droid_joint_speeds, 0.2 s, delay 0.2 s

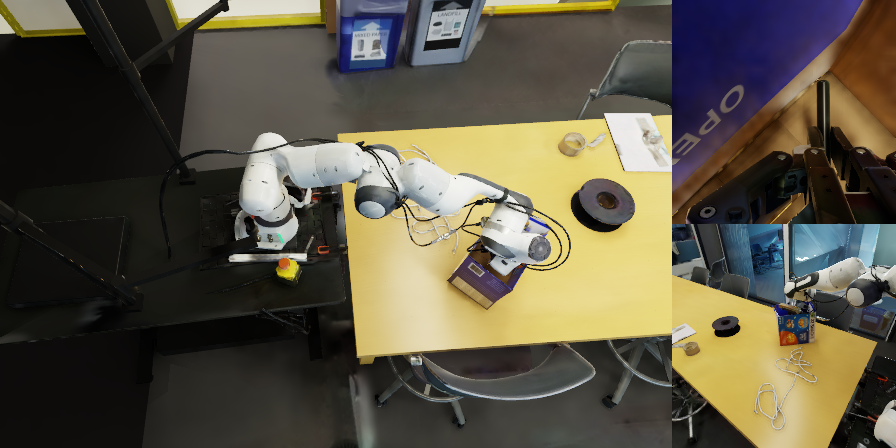R joints -13 65 -8 -57 33 111 58, 733 -138 78, 0 43 -90, 100 -1 0, 9. Camera 148 -702 1449, 4 45 -89, 100 -8 0

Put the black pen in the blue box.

[0.07, -0.01, -0.08, -0.12, 0.11, 0.16, 0.83, 1.00]
